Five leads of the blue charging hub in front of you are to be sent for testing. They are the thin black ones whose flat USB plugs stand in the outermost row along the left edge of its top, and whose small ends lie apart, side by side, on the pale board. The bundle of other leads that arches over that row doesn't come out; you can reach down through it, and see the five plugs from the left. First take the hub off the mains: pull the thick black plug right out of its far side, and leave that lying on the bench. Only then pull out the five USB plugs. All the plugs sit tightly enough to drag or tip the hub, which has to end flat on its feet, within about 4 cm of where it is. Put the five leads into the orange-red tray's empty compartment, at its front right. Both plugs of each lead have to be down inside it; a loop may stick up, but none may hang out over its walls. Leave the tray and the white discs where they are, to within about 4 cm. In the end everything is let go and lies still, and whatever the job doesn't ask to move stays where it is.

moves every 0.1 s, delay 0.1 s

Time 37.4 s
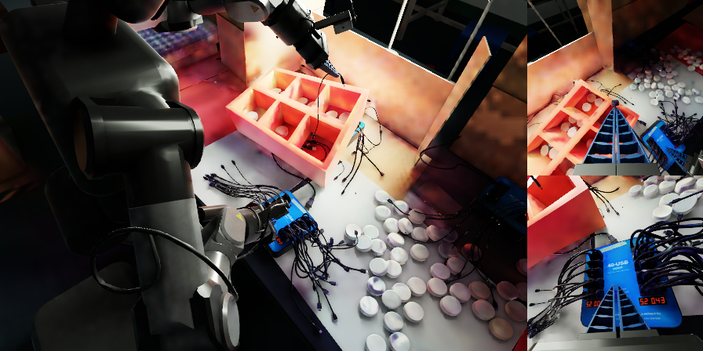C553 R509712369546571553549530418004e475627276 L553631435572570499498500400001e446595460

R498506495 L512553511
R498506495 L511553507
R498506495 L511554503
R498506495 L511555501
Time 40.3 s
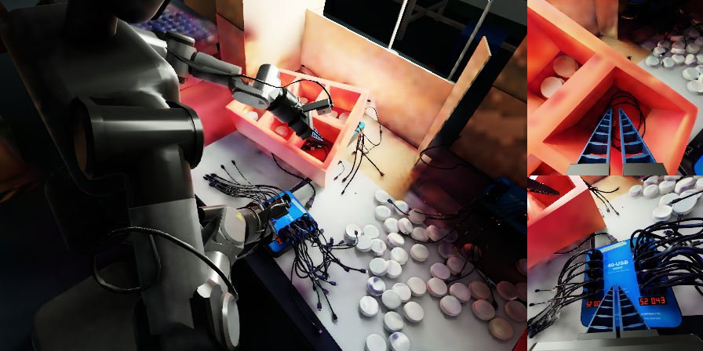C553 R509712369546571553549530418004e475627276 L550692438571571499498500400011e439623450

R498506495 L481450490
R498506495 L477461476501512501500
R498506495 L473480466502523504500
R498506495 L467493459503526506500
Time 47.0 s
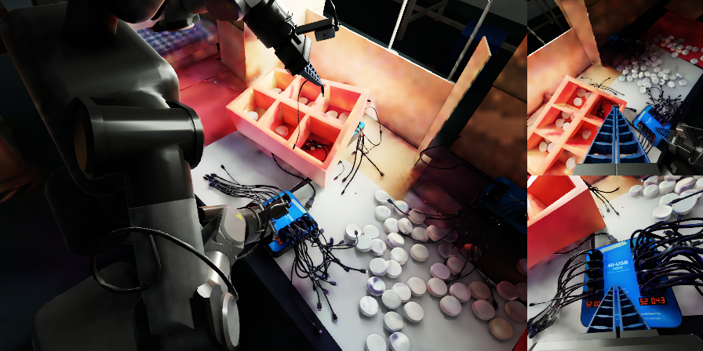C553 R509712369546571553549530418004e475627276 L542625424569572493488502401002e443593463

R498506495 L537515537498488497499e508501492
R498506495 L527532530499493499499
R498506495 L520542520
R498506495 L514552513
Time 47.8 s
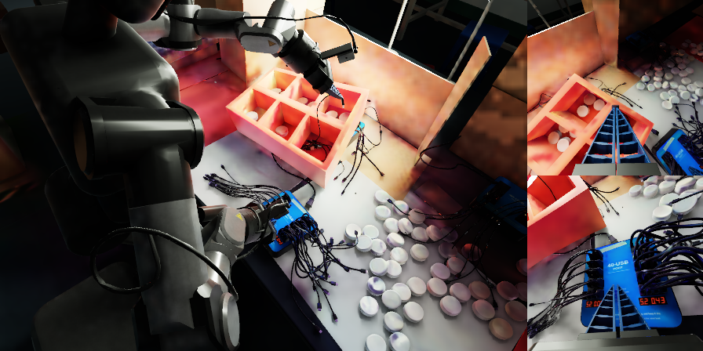C553 R509712369546571553549530418004e475627276 L561656438572570498498500400002e446606455

R498506495 L484556500
R498506495 L480557500e484533496
R498506495 L482555500e485532493
R498506495 L487551499
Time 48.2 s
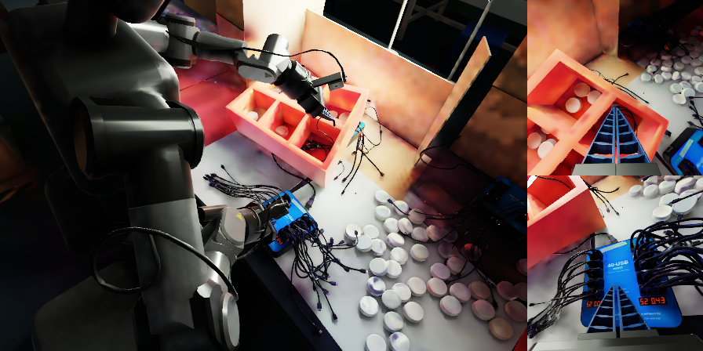C553 R509712369546571553549530418004e475627276 L556675438572570499498500400002e443615452

R498506495 L490547500
R498506495 L493538499
R498506495 L494531499
R498506495 L496520499
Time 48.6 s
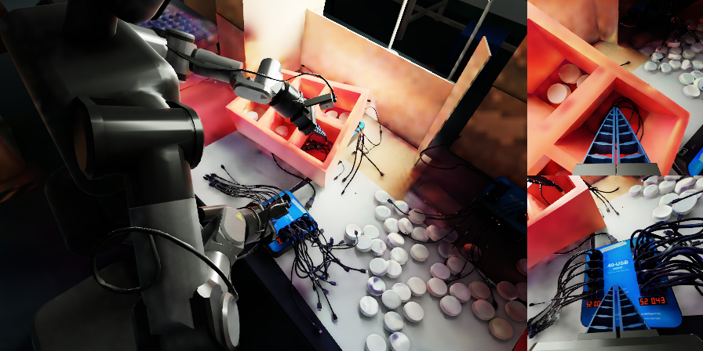C553 R509712369546571553549530418004e475627276 L552691438571570499498500400001e441622448

R498506495 L496514500
R498506495 L498507500
R498506495 L498504499
R498506495 L499502499
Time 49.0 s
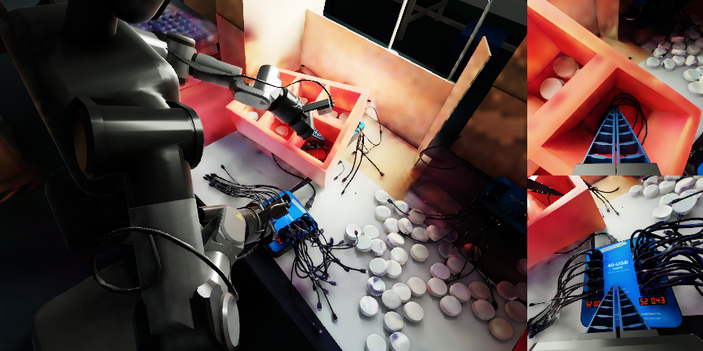C553 R509712369546571553549530418004e475627276 L552695438571570499499500400001e441624447

R498506495 L499502499
R498506495 L499502499
R498506495 L499502499
R498506495
R498506495
R498506495
R498506495
R498506495 L500499500500500500514
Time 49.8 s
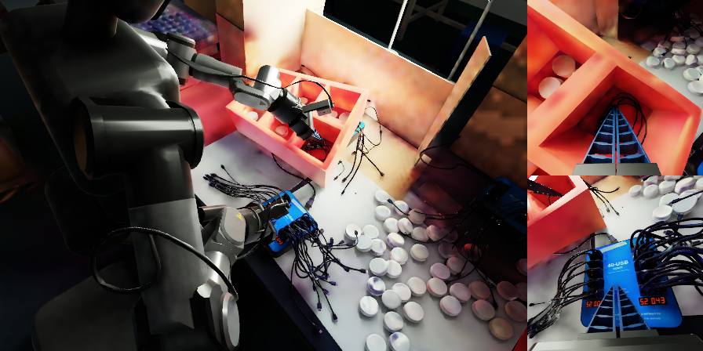C553 R509712369546571553549530418004e475627276 L551696438571570499498500400001e440624447

R498506495 L500498500500500500510
R498506495 L498489500500500500506
R498506495 L496481500
R498506495 L489463496
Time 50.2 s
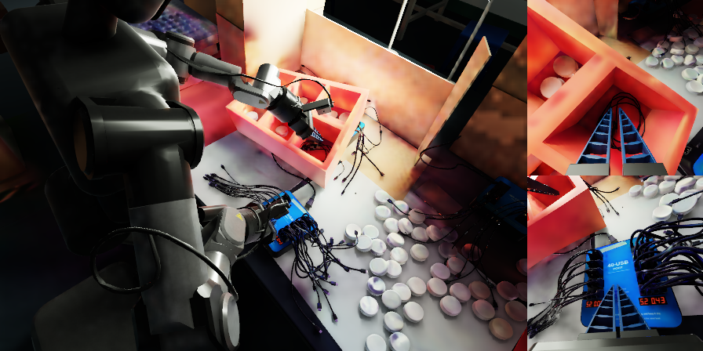C553 R509712369546571553549530418004e475627276 L550692438571571499498500400011e438623450

R498506495 L481450491
R498506495 L475461477502511501500
R498506495 L470480464503523504500
R498506495 L463494455503527506500
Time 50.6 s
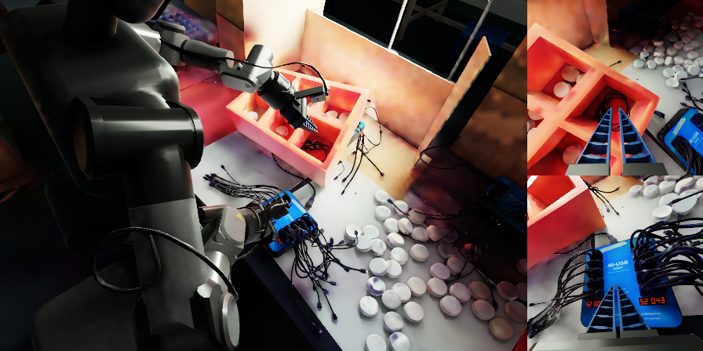C553 R509712369546571553549530418004e475627276 L540679428567573489482501402011e433620458

R498506495 L460497450503527506500
R498506495 L458500446503527506500
R498506495 L459499447504527506500e502500499
R498506495 L461503450504528506500e506502494
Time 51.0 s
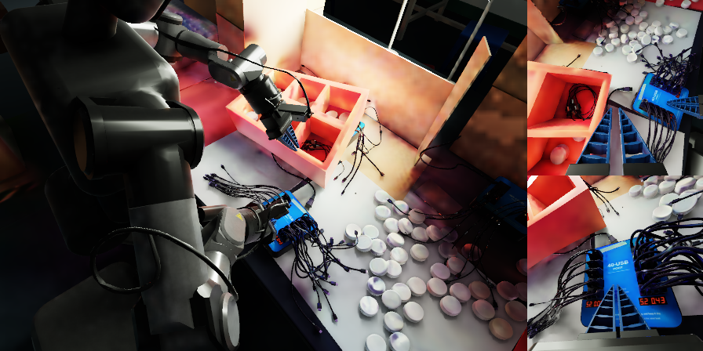C553 R509712369546571553549530418004e475627276 L525678409553579471449502414011e432616462

R498506495 L463505451502527506500
R498506495 L465515458502521505500
R498506495 L466522461502516503500
R498506495 L470532470502511502500
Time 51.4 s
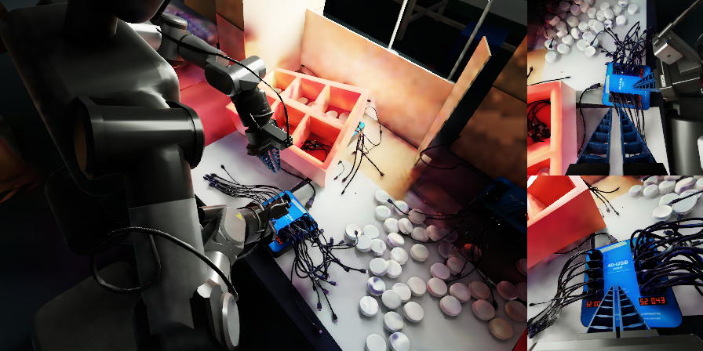C553 R509712369546571553549530418004e475627276 L509683390535584458423500437011e435618458

R498506495 L476537478502507502500
R498506495 L483536487501504502500e492521487
R498506495 L488532491501504501500e492519488
R498506495 L494529496
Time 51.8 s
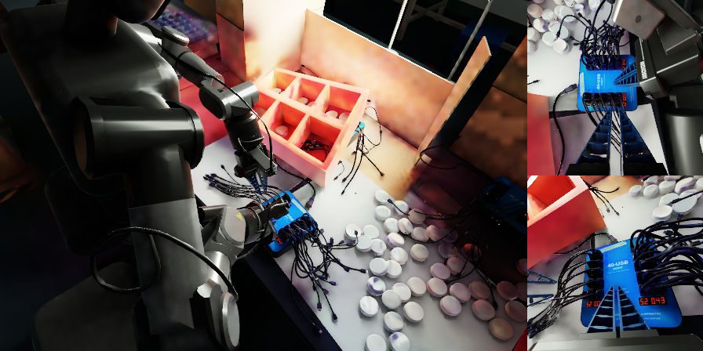C553 R509712369546571553549530418004e475627276 L501697382528586457416500445011e433625454

R498506495 L497526498
R498506495 L499519501
R498506495 L499512500
R498506495 L500505500
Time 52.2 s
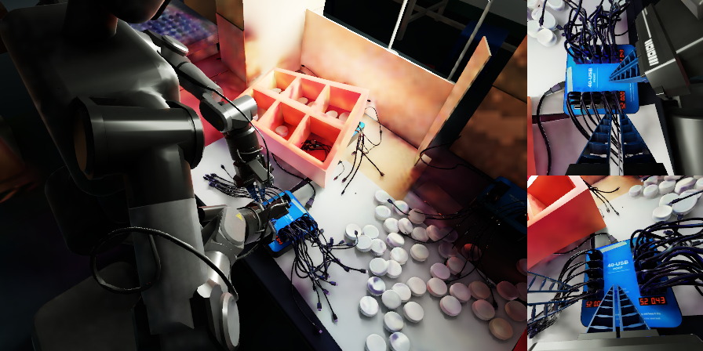C553 R509712369546571553549530418004e475627276 L499706381528586457416500446011e432629450

R498506495
R498506495
R498506495
R498506495
R498506495
R498506495
R498506495
R498506495 L500500500500499500488
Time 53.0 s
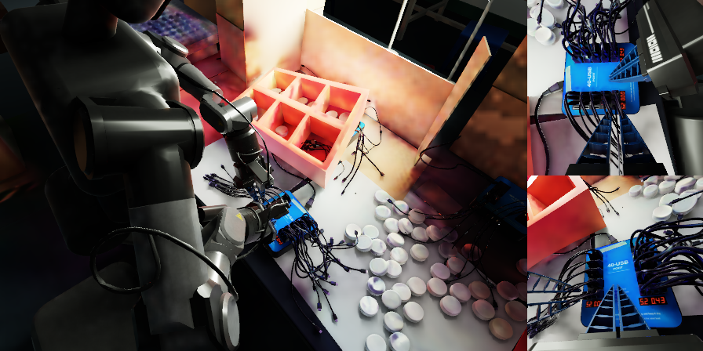C553 R509712369546571553549530418004e475627276 L499707381528586457416500446011e432629450

R498506495 L500500500500499500488
R498506495
R498506495 L500500499
R498506495 L500497499
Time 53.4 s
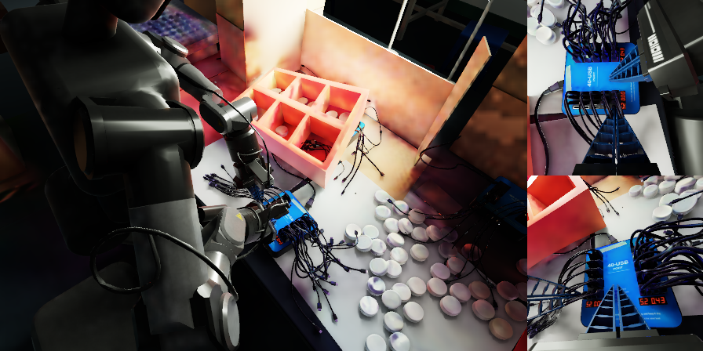C553 R509712369546571553549530418004e475627276 L499707381528586457416500445001e432629450

R498506495 L501495498
R498506495 L502491498
R498506495 L503488497
R498506495 L503482497
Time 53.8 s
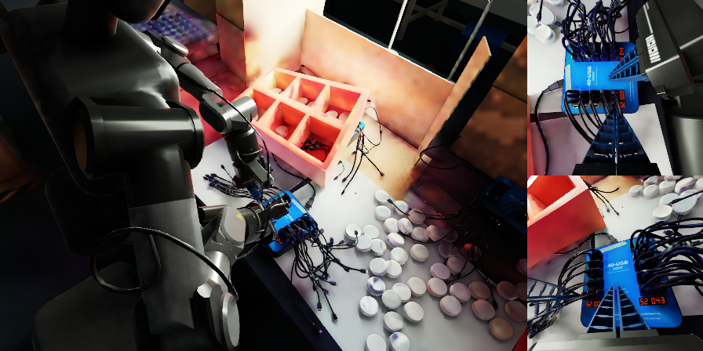C553 R509712369546571553549530418004e475627276 L499706381528586458416500445002e432629450

R498506495 L501480499
R498506495 L500481502
R498506495 L499481503
R498506495 L500486503
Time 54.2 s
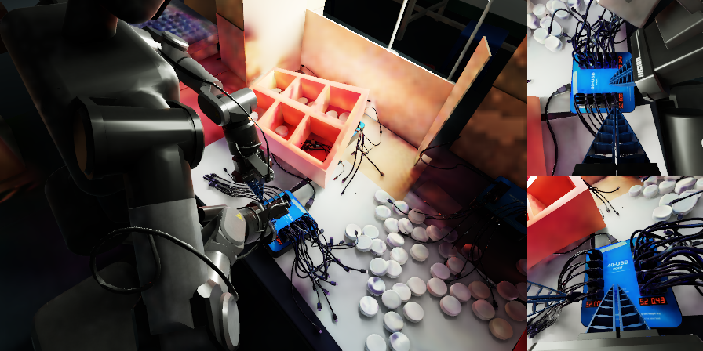C553 R509712369546571553549530418004e475627276 L499698381528586457416500445002e433627452

R498506495 L500491502
R498506495 L500496502
R498506495
R498506495
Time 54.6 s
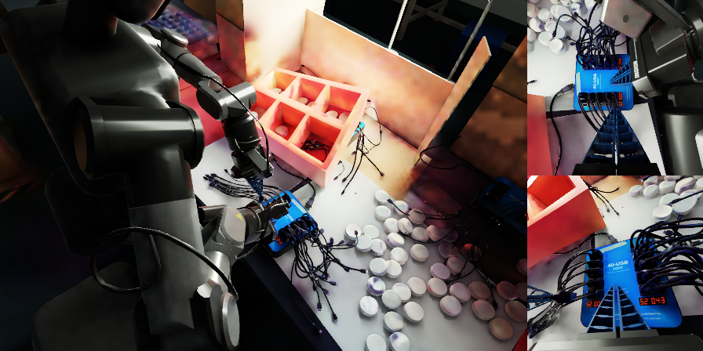C553 R509712369546571553549530418004e475627276 L499695381528586457416500446002e433625454

R498506495
R498506495
R498506495
R498506495
R498506495
R499499497 L502492502499498499499
R500492500500499500500 L505483504499496499499
R496480496 L511465510499492498499
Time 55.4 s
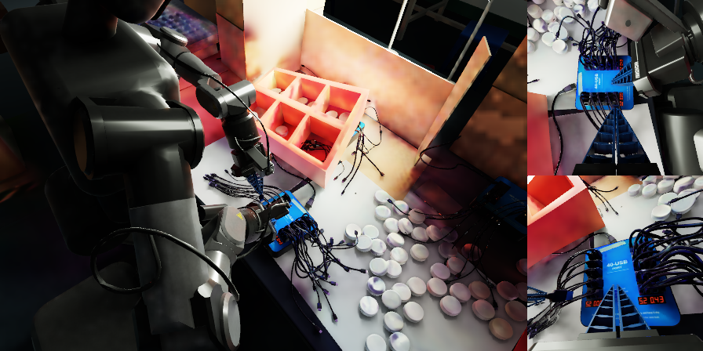C553 R509712369546571553548529418004e475626276 L499693382529585457418500443002e432624455

R493472491 L516449514499489496499
R492475488 L520441518499487495499
R492480489 L521439519499486496499
R494487492 L524439521498485495499e506481508
